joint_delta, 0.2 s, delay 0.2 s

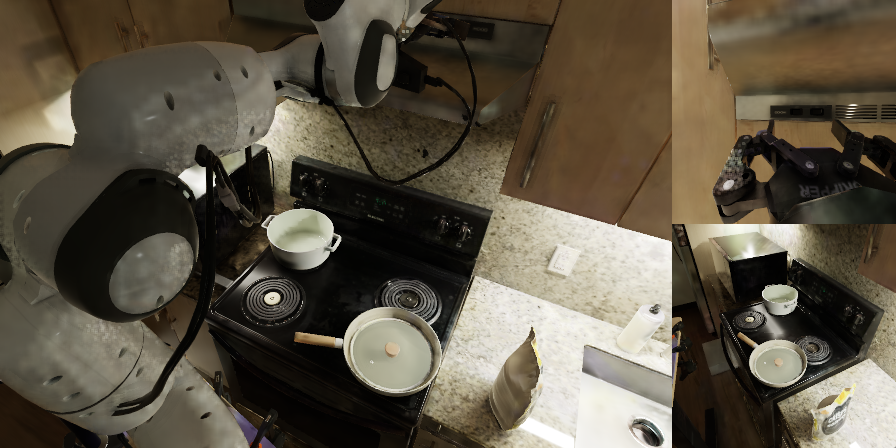R joints -6 -12 6 -111 -8 171 12, 693 23 887, 95 -2 -31, 2 100 1, 88. Camera -57 -325 1097, 60 47 -65, 62 -78 0

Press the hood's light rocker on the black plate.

R499505501506499500501500
